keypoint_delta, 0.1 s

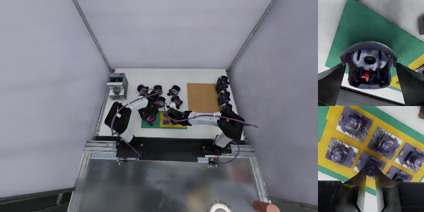R 79 927 371, -24 83 51, 90 -1 43, 15. L -103 929 406, -11 99 13, 88 3 47, 87. Camera 966, -3 88 47, 100 3 0

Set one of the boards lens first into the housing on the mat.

R500500500511500505489500495 L491462483519485527512509523
